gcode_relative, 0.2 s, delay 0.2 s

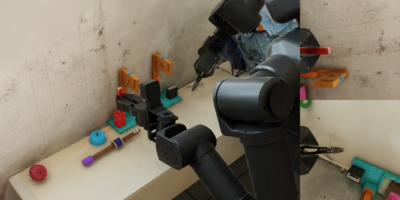R 459 -150 115, 39 -20 -90, 88 38 29, 19. L 463 223 170, 97 -5 -25, -7 -99 -8, 14. Camera -318 775 904, 60 -51 -61, -65 -76 0

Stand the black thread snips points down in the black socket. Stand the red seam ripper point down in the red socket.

T1 G91 G1 X0.6 Y4.6 Z2.1 A-1.8 B-1.0 C3.7 S0.0
T2 G91 G1 X10.1 Y-2.4 Z-3.5 A-0.6 B-0.2 C0.4 S0.0
